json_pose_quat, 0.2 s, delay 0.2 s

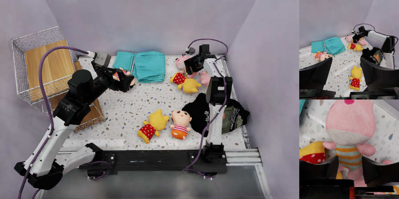R 578 -283 43, 50 29 -82, 50 -86 0, 63. L 270 119 429, 82 -55 -14, -52 -83 19, 89. Camera -150 6 980, 47 0 -88, -1 -100 -1
{"right": {"position": [0.578, -0.283, 0.043], "rotation": [0.078, -0.919, -0.249, -0.294], "gripper": 0.063}, "left": {"position": [0.270, 0.119, 0.429], "rotation": [0.249, 0.740, -0.148, 0.607], "gripper": 0.089}}

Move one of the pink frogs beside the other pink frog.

{"right": {"position": [0.582, -0.290, 0.040], "rotation": [0.072, -0.917, -0.252, -0.301], "gripper": 0.023}}
